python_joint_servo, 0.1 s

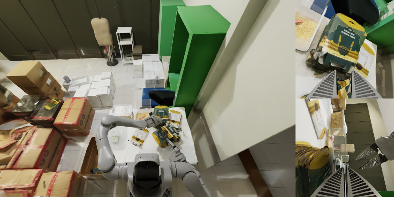R joints -107 -31 9 -110 -73 22 -35, 335 -195 146, 87 49 -5, 7 -2 100, 4. L joints -40 26 110 -118 -158 -31 49, 524 -137 205, 46 -37 -81, 19 -85 49, 32. Camera -113 -15 1388, 63 0 -78, -2 -100 -2
right.servo_j([-1.873, -0.549, 0.150, -1.916, -1.282, 0.382, -0.615])
right.gripper.move(0.004)
left.servo_j([-0.702, 0.453, 1.920, -2.055, -2.766, -0.539, 0.854])
left.gripper.move(0.032)

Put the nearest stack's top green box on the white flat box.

right.servo_j([-1.880, -0.497, 0.106, -1.977, -1.313, 0.325, -0.560])
right.gripper.move(0.002)
left.servo_j([-0.732, 0.475, 1.939, -2.022, -2.750, -0.454, 0.844])
left.gripper.move(0.033)
